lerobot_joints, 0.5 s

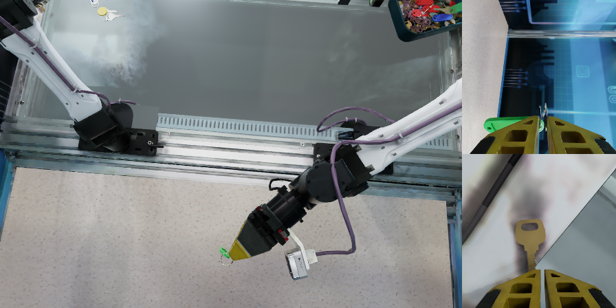R joints -145 120 87 -39 -2 -3, -373 -575 27, -22 -20 -95, -62 78 -2, 0. L joints -57 63 23 38 -11 -91, 227 15 231, 70 -71 -3, 2 -2 100, 5. Camera 168 4 752, -20 -2 -98, -8 100 0
{"right_j1.pos": -144.8, "right_j2.pos": 119.9, "right_j3.pos": 86.6, "right_j4.pos": -39.1, "right_j5.pos": -1.7, "right_j6.pos": -2.8, "right_grip.pos": 0, "left_j1.pos": -56.8, "left_j2.pos": 63.1, "left_j3.pos": 23.2, "left_j4.pos": 38.3, "left_j5.pos": -11.1, "left_j6.pos": -90.8, "left_grip.pos": 6}

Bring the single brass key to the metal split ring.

{"right_j1.pos": -143.9, "right_j2.pos": 120.0, "right_j3.pos": 87.2, "right_j4.pos": -38.7, "right_j5.pos": -2.1, "right_j6.pos": -3.7, "right_grip.pos": 0, "left_j1.pos": -56.8, "left_j2.pos": 63.1, "left_j3.pos": 23.2, "left_j4.pos": 38.3, "left_j5.pos": -11.1, "left_j6.pos": -90.8, "left_grip.pos": 0}
